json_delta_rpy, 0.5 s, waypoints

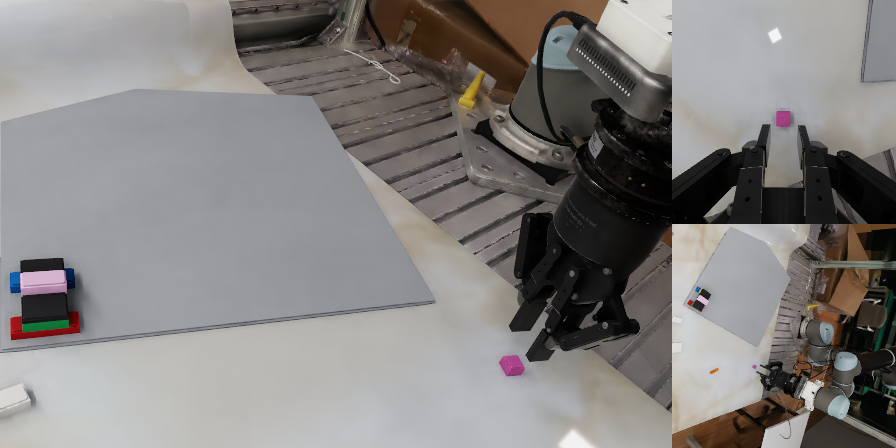R 369 207 49, 0 1 -100, -45 -89 -1, 28. Camera 833 290 427, -65 -45 -61, -70 67 25

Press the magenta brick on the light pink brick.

{"arm": {"position": {"x": 2.0, "y": -0.4, "z": -29.0}, "rotation": {"roll": 0.0, "pitch": 0.1, "yaw": -0.1}, "grip": 0.32}}
